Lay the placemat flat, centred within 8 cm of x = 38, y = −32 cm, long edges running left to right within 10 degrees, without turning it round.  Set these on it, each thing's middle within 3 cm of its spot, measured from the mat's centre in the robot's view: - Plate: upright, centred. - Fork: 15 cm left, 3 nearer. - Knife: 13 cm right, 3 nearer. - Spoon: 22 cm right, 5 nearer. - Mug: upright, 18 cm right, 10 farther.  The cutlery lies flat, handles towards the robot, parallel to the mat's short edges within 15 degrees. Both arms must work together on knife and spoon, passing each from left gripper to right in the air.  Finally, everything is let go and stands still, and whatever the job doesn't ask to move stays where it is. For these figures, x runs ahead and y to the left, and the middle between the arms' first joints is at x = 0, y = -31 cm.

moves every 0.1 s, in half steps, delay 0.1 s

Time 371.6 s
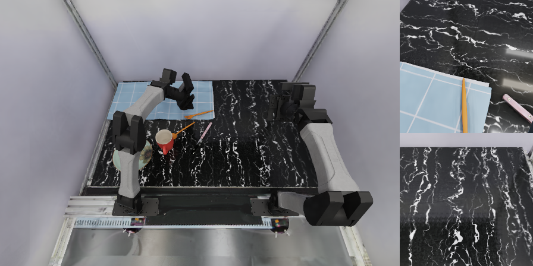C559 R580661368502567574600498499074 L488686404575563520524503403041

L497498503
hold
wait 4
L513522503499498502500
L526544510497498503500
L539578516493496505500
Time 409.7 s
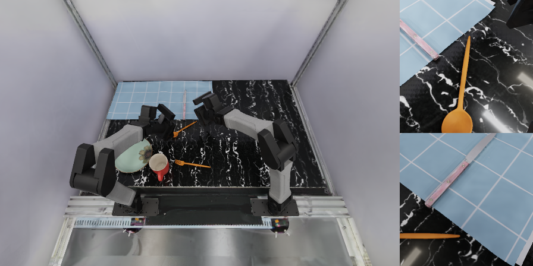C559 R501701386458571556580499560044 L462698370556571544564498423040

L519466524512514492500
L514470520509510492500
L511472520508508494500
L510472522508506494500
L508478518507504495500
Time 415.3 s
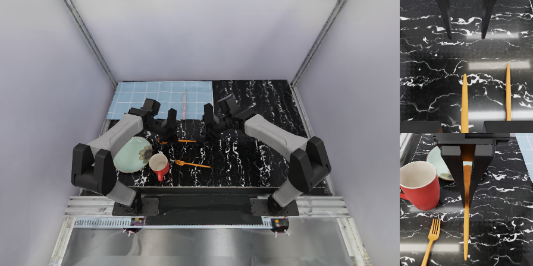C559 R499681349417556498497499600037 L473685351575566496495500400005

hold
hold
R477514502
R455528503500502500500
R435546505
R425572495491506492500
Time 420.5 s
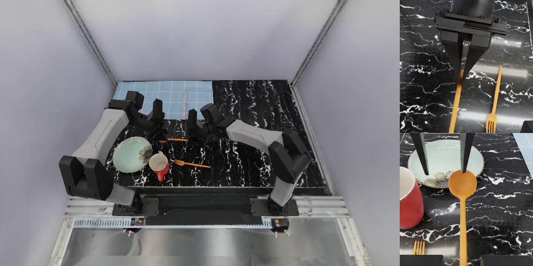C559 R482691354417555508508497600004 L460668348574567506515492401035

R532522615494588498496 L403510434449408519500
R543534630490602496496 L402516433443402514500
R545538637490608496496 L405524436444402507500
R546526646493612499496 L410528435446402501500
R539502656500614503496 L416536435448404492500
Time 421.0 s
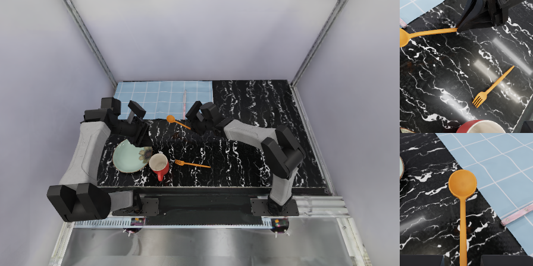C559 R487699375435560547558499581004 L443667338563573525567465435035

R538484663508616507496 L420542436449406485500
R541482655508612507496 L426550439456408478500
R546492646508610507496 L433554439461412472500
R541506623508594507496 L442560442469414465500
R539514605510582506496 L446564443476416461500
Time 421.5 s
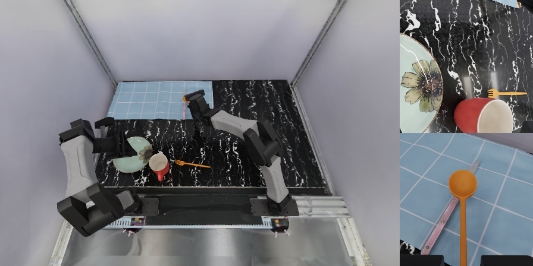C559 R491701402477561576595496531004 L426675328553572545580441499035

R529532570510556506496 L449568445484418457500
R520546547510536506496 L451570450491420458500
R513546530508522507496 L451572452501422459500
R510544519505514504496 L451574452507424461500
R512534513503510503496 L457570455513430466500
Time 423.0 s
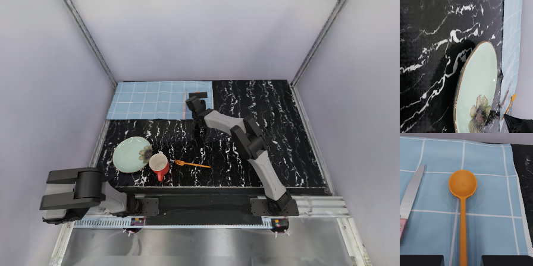C559 R495712412496557582600498506004 L403696312513545589511411543035

L510510495496504499500
L507508495
L505504497
L504502498
hold
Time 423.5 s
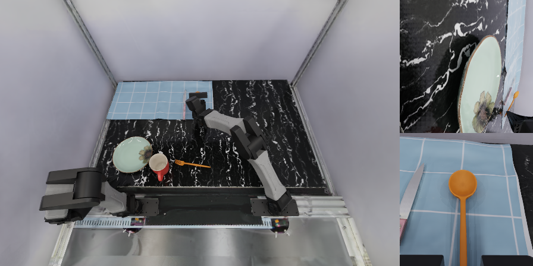C559 R495713412496557582600498506004 L404698311515546587512411545035

hold
hold
R498498499499500502522 L501512511
R498494499500500500522 L506524521
R498492499500500500537 L511528536
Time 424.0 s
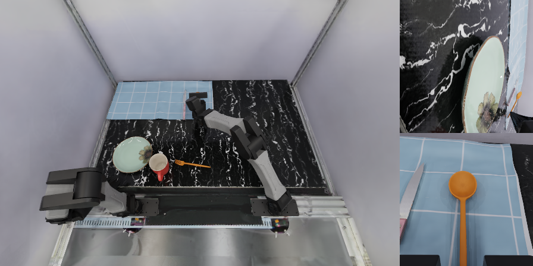C559 R495713412496557582600498506028 L404701312513548587516413546035

R500490500500500500516 L516524546504498490500
R499466502505500504508 L515508550503494487500
R497442503508500507500 L514494552505492485500
R496414505511500509500 L515488553505492485500
R493384508515500513500 L518490550504494483500
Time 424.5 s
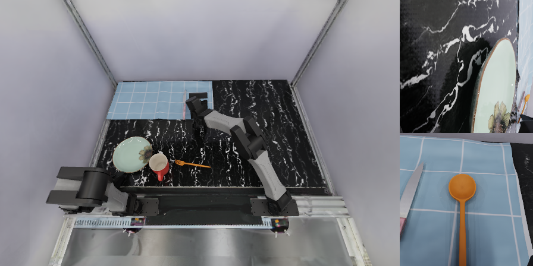C559 R495713412496557582600497506042 L405706320512548587519413545034

R486368507517496514500 L523492547501496480500
R480358504515492516500 L524494542500496479500
R500500500500500500500 L500500500500500500500
R500500500500500500500 L500500500500500500500
R500506500 L496500478
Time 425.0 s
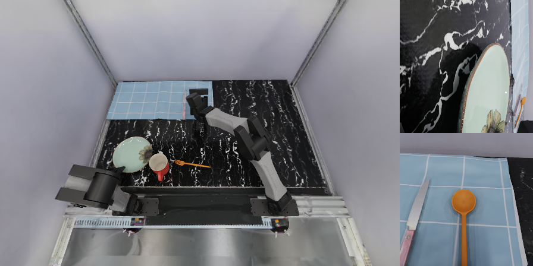C559 R494706412495554584600500506042 L405706324512546588519412543033

L493498483
R501494498 L487498491501504508500
R500494500 L480496499501504511500
R500494497 L480498499499502510500
R498494499 L480498499499502510500
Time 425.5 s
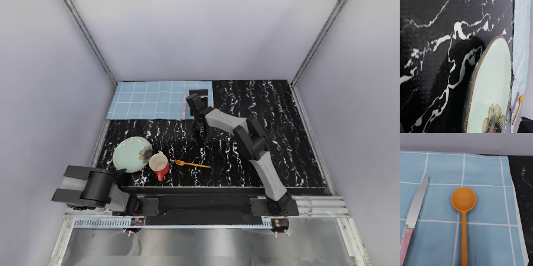C559 R494706412495555584600500506042 L407706322513545588516411543033

R500494500 L483496498498502509500
R500494500 L487496499499500507500
R500492500 L492498501
R500492500
R499492502
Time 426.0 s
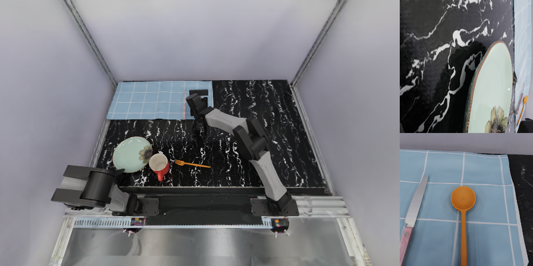C559 R495707412495555583600499506042 L405706321512547588520412544033

R481482497497488500491 L505496512500498494500
R461474493496478499491 L510496525498498490500
R433458492493462499484 L518496534499496483500
R409442495495452503491 L534496537497494473500
R407464494495452503489 L537500524497494470500
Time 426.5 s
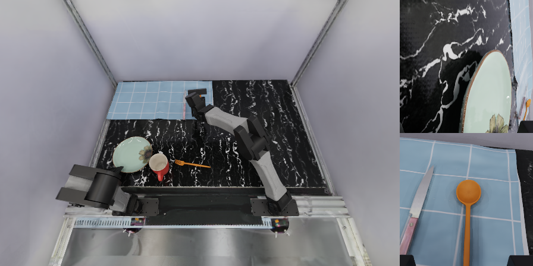C559 R491703410488560579599498517015 L403705326511547588523413544033

R420502489494456500500 L531502511497494473500
R447550488494468498500 L524510500496494480493
R468580491495480496500 L523518498498498487493
R480576496497488497500 L521524497498500487488
R489574491495490496500 L523522498501500487500
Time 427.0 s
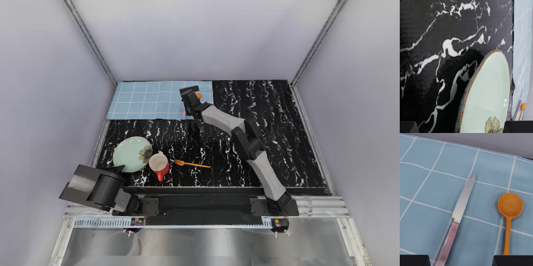C559 R482705410475560576595500531015 L404706327511547587516412546023

R493572486492492493500 L523518498501500487488
R496570483491492492500 L524514500501500490500
R500578476487492491500 L524510500501502490486
R504588471484490488500 L523506498499500489493
R501572474487490491500 L523508498499500489500
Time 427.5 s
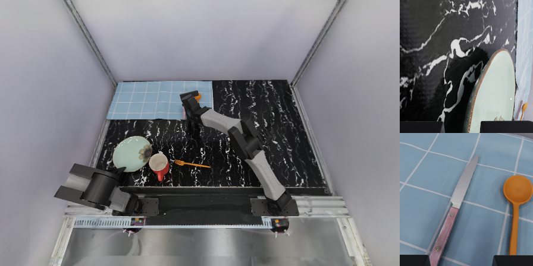C559 R482714408476563574595498532015 L404708327511547588516412545004

R500564476488492492500 L523508498499500489500
R501564477489492491500 L523508498499500489500
R501562477489492491500 L521506497498500487497
R501562477488492492500 L518506497498500490497
R500562479488492492500 L513506498497500495498
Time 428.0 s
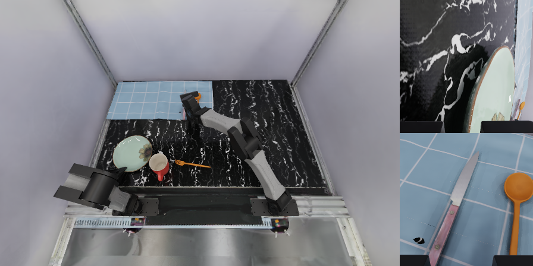C559 R482714408476563574595498532015 L406708327512546588514411544003

R500560479488494492500 L510506498
R501558480490494494500 L505506497
R501556480490494494500 L503506497
R501556480490494494500 L500506497
R501558480490494494500 L500486497
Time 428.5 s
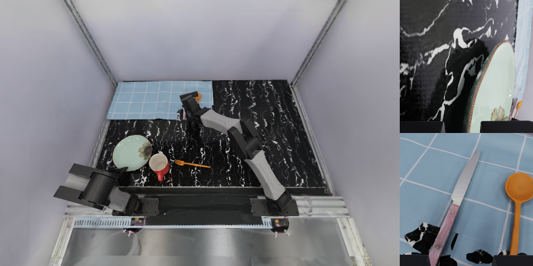C559 R482714408476563574594497533015 L407708327513545588512411544003

R501558480490496494500 L500462497
R501558480488496495500 L492438501499500507498
R501558480488496495500 L472418508505500515498
R501558480488496495500 L464404514511500520498
R501558480488496495500 L463394518517502520498
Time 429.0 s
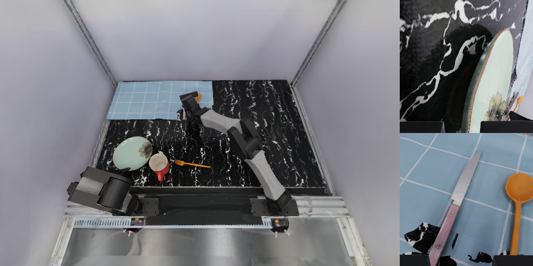C559 R482714408476563574594497534015 L411702324516554583505416554004

R501558480488496495500 L466392521521502518497
R501558480488496495500 L468394525525502517496
R510566477487496494500 L472414526528502516496
R516576472484496491500 L475428526528502516496
R534578461482496490500 L481438525528502514496
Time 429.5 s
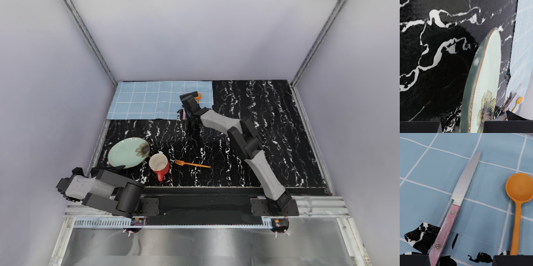C559 R482714408476562574594497534015 L409694324515557581507418556006

R550582448482496487500 L481440525529502512496
R566584436479498484500 L479440527529502512496
R578584425476498479500 L481440525529502512496
R592586416476498479500 L485444524529502509496
R607588407474500478500 L493454520526502504496
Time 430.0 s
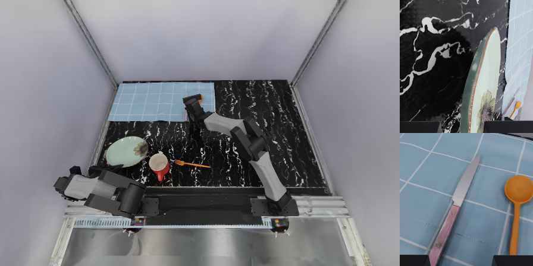C559 R487713403473559576594499534015 L407691325512555583512416554006

R619586400474500478500 L500466516521502500495
R625584396474500478500 L501476511515502498495
R629578395476500479500 L501482508511502499495
R629574395479500479500 L500490506508502499495
R629570395479502479500 L502496501
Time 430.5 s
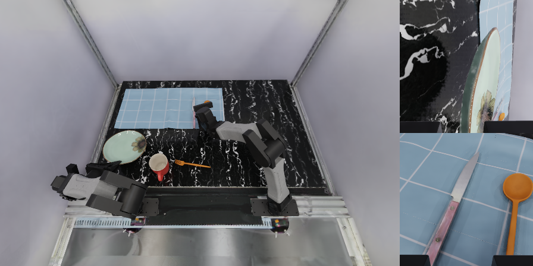C559 R502713389472560575594499535015 L407687327514548587512412546006

R629568395479502479500
R629564395477502480500
R629562395479502482500 L500504500
R626560395479502482500 L500504500
R626558395480502480500
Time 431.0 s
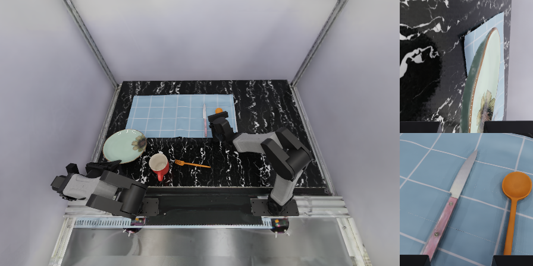C559 R519713374472561575594499535015 L407686327514546587513412545006

R623556395482502481500
R622554394482502481500
R615552398480502483500
R609552402480502483500
R593550417482502484500
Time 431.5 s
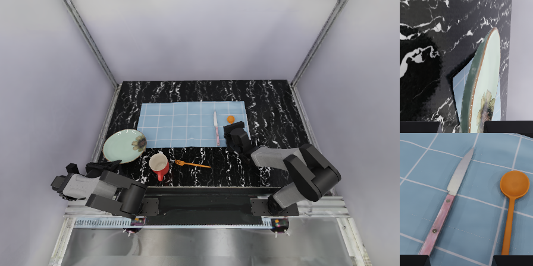C559 R535713360473561575594499535015 L407686327514546587513412545006

R581550425482502484500
R572550433480502483500
R571550434480504483500
R561550442482504484500
R552548450482504484500
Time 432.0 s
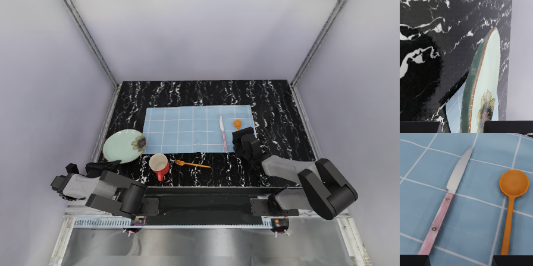C559 R542714354472561574593499536015 L407686327514547587512412545006

R545550454482504484500
R542550457482504484500
R541548459481506486500
R540548460481506486500
R541548459481506486500
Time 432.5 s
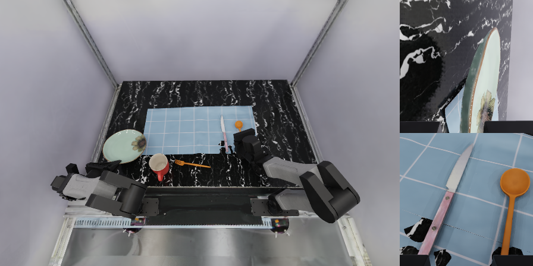C559 R543714353473561574593498536015 L407686327514547587512412545006

R541548459482506484500
R525534471487502491500 L515480507498506499495
R509518484493500496500 L527460515498514499495
R506512490494500498500 L551430533499526502495
R505504494497500497500 L564406548503534505495
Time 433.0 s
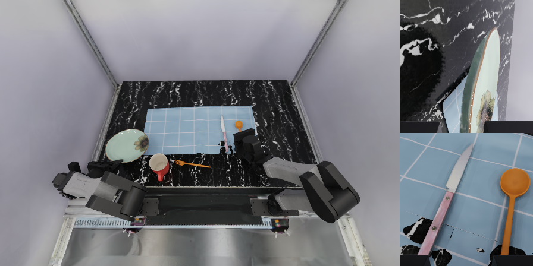C559 R543714353473561574593498536015 L412684329522548585514413546006

R507492495498500499500 L581404562505538504495
R505476497 L597414568503538497495
R503452503504502501500 L606440573497534495495
R499430510512502505500 L609456576494530492495
R494406519518502510506 L607470578492526493495
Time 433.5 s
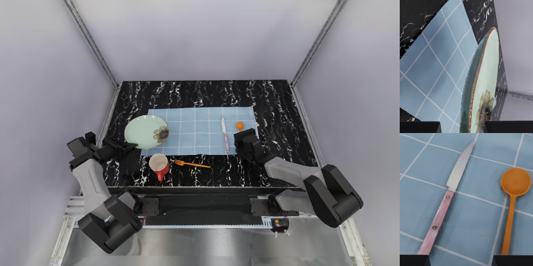C559 R545714350474565571593498536015 L434671343550545574533411532006

R487380531527500515506 L605480581490524494495
R465374534532490518506 L604486585491524498495
R451380529532480518500 L603486589494524500495
R434412503522460514505 L601492591500528503495
R415434482518442510500 L603498592505530504495
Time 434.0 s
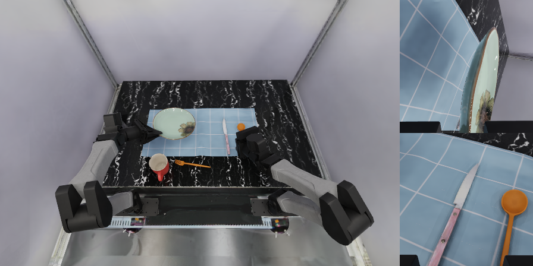C559 R542704349467560573590499543025 L459672359569548554538412529006

R393444465518424510507 L595522585506532505495
R381448454516412512505 L589542580509534505495
R373452448516406512508 L571564564510534504495
R370456445515402510500 L559574554513534503495
R375450452517408514506 L539572534514524502495
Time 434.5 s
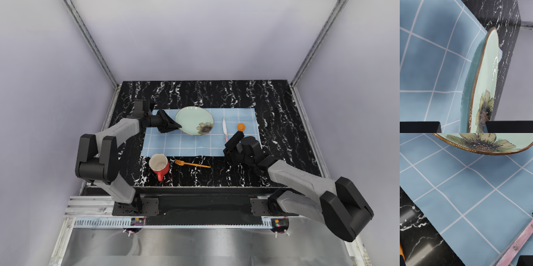C559 R523707334434562543556502583038 L476687372579550534544414524006

R384444460520416517500 L526566525516518500495
R405442473520432517500 L512546516514510499495
R421442484518446516500 L508540507510508501495
R443440501518468516500 L506536500507506501495
R461444511517482514500 L504538495504504501495
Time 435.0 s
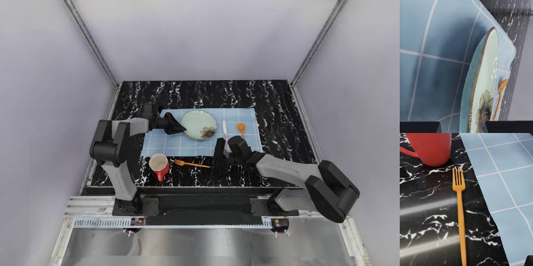C559 R510706324420559512518503598040 L479699376582548532545412516006

R471446518515492513500 L504540493
R475448523514496512500 L504542493
R475448523514498512500 L501548493
R476448524514498512500 L499552492
R480456520512498510500 L498542493
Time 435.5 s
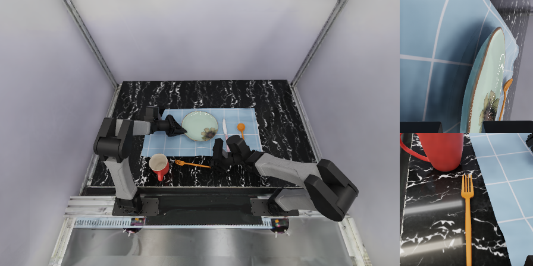C559 R508704325418557511514501599040 L480705376583546532544411514004

R488470511509498508500 L500530494500500506497
R495480506506500505500 L498520496500500506497
R496484505 L498520496499498507497
R496488505 L498520496499498507497
R497494503 L498520496499498507497
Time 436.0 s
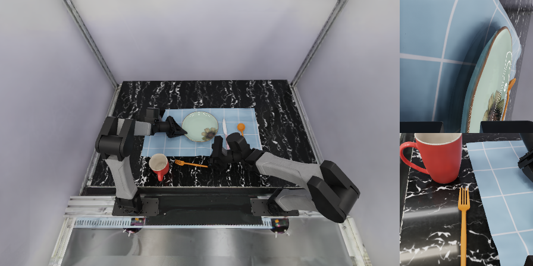C559 R506700327417554513514498599040 L480706376583545531543411514004

L498520496499498507497
L497518497500498506497
L498516499500498506497
L498514499
L498512499
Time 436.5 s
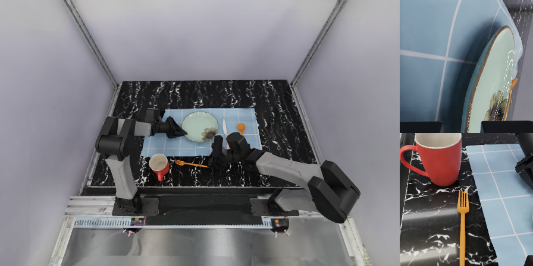C559 R506700327416553513514498599040 L480707375583546531544411514004

L498512499
L500512500
L499510502
L500510500
L500508500
R482514503 L498506499500500503514
R461524506 L500502500500500503513
R442548505494500498500 L500498500500500503522
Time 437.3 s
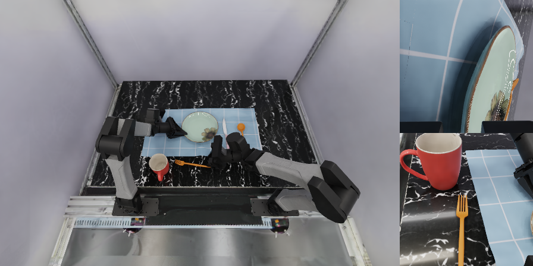C559 R502699327415550513512494599040 L480708375582547532545412513016

R434568509490502494500 L498490499497500500510
R448570508491504492500 L498486499497500500514
R465566507492506493500 L496490499496498502509
R481560507492508493500 L478480494499498502507
R489560506492506493500 L461476487
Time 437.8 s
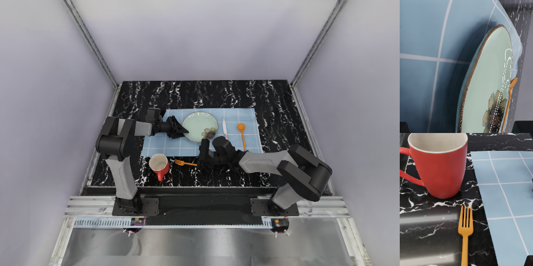C559 R491709329415551512511495599040 L480706375583546531545411512029

R497548503492506493500 L444468483
R502534501494504495500 L434460482
R504524498494502495500 L435432489
R505524497494502495500 L443404495508498497500
R508524497494502495486 L443382495515500505500
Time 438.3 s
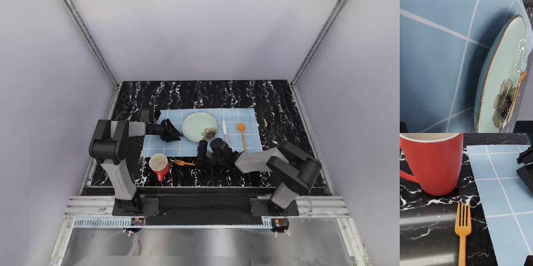C559 R490712329415551513512496599040 L471705368580554526549416522030

R510526495495502493486 L439368500522502511500
R510522495495502493470 L413372496534504535500
R510522495495502496479 L390386486539506555500
R510522495495502496486 L368400472546510575500
R511522494494502495495 L353408468550512586500
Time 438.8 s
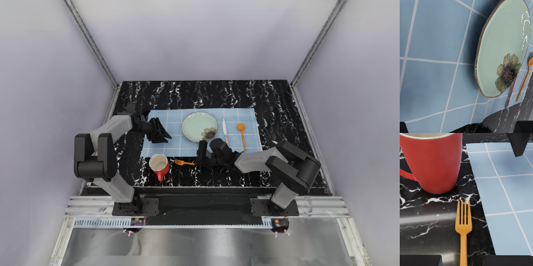C559 R490712330415551513513496599006 L456689356566572521570431519030

R512526492494502492495 L343412461552510593500
R512524492495502493495 L337414456553508594500
R512524492495502493495 L347418457550506589500
R512522492494500495495 L356424455547504580500
R512520492494500495495 L387440460536502563500
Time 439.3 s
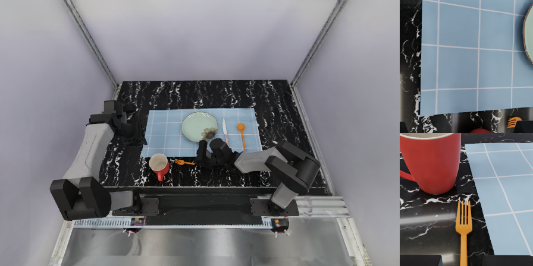C559 R490713330415551513513496599006 L431675344521589541598479497030

R512520492494500495495 L412456461526500546500
R511520491495500496495 L449472474515498526500
R509520492495500496495 L472480484509496511500
R512520492495500496495 L489484491507496501500
R512520492495500493495 L495484493507494498500
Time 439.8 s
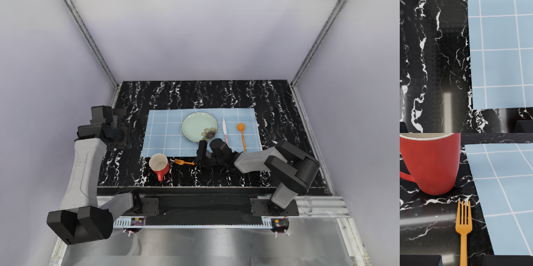C559 R489713330415551513513496599006 L420672340503588548600501493030

R512520492495500493495 L498482493507494495500
R512518492497500495495 L500482494508494494500
R512518492497500495495 L503482497508494494500
R512518492495500493495 L506486500507496495500
R512518492495500493495 L506492502504498495500
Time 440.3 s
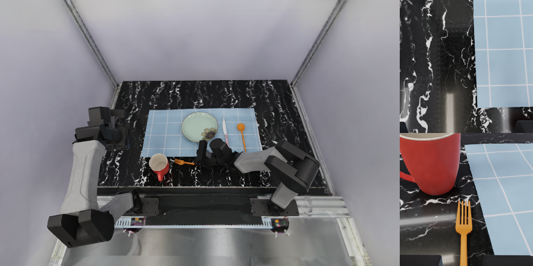C559 R489713330415551513513496599006 L419671339501587549600501495030

R512518492497500495495 L506494502
R512518492497500495495 L503494503
R512518492497500495495 L503496503
R512518492497500495495 L500494503
R512518492497500495495 L500494503
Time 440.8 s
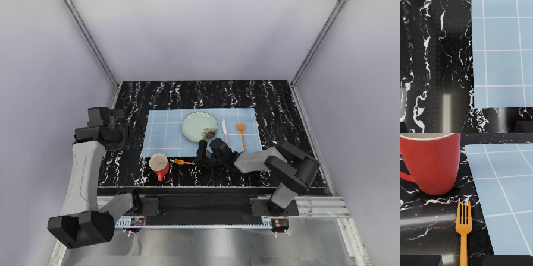C559 R489713330415551513513496599006 L420671339503587550600499496030

R512518492497500495495 L500494503
R512518492497500495495 L499496504
R512518492497500495495 L500496503
R512518492497500495495 L499496502
R512518492497500495495
R512518492497500495495
R512518492497500495495
R512518492497500495495
R510492495498500499495
R505466497503500503495
R502436501506502508495
R492408509514502515495
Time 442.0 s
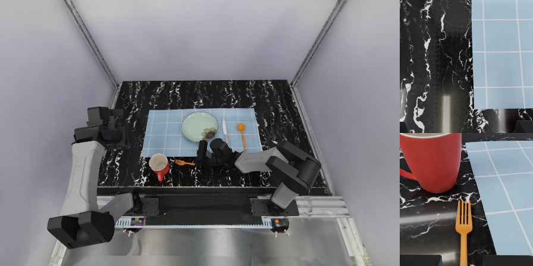C559 R491713328416553512513498599006 L420670339503586550600499496030

R471398533517520517495
R454396553518534519495
R435410578512560513495
R422414605509582514495
R415424622508600512495
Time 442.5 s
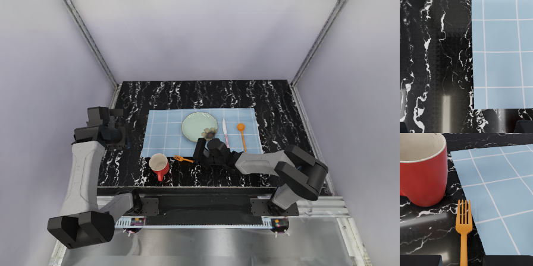C559 R485705334421553531533495594006 L420670339503586550600499496030

R424436627504610511495
R428436631502618513495
R428426631507620517495
R425418629512618523495
R426416621515616526495
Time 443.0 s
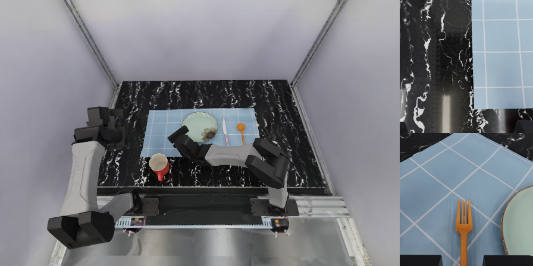C559 R472707355463562570584489554006 L420670339503586550600499496030

R434428604516600530495
R437440591519584535495
R453470563519558533495
R460496542518536531495
R475508526513520525495
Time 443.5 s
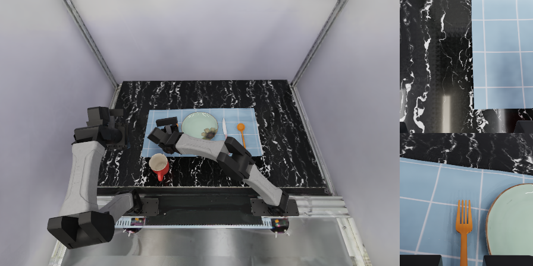C559 R465709370499558582599490508006 L420670339503586550600499496030

R474508520511510520495
R477488514510504516495
R486484509506502511495
R489484506505502507495
R490484505505502507495
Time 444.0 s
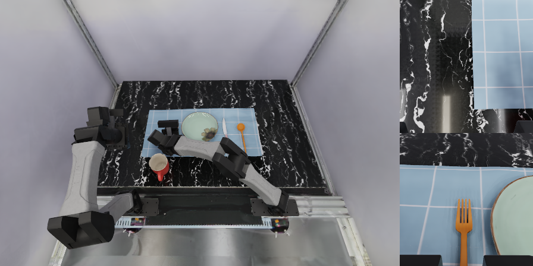C559 R463712372499555584600495504006 L420670339503586550600499496030

R489484506505500507495
R488484505503500505495
R492486503
R492486503
R492486503
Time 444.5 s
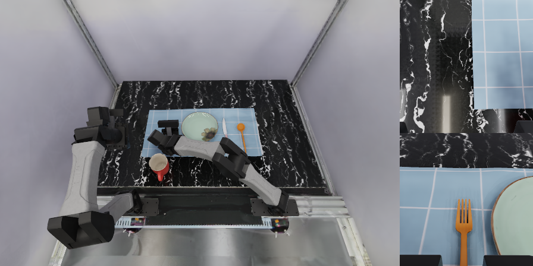C559 R462712372499554584600496504006 L420670339503586550600499496030

R492486503
R493486502
R493486502
R493488502
R493488502
R496492502
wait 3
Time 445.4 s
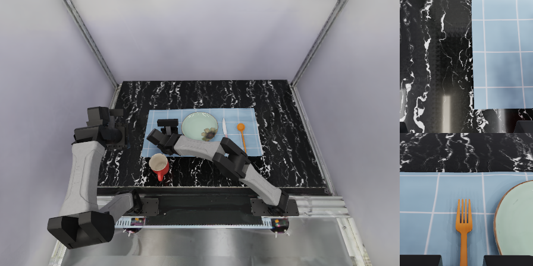C559 R461710372498553585600498503006 L420670339503586550600499496030

R501498498500500500521
R501496498500500500521
R501494498500500500535
R501492498500500500515
R500468500502500504508
R497446503503500508500
